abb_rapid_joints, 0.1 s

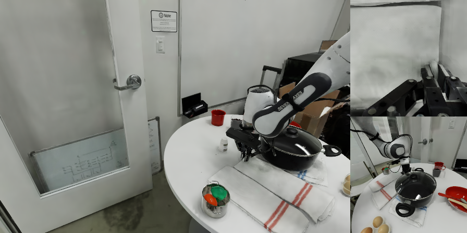R joints 4 75 1 -75 -2 150 91, 672 47 17, -1 0 -100, 100 6 -1, 9. Camera 329 709 587, 72 -52 -46, -59 -81 1
MoveAbsJ [3.8,75.4,0.7,-74.6,-2.2,149.7,91.2], vmax, fine, tool0;
g_MoveTo 8.9;

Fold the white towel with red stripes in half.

MoveAbsJ [4.3,70.3,0.3,-80.9,-2.1,150.9,92.0], vmax, fine, tool0;
g_MoveTo 0.0;
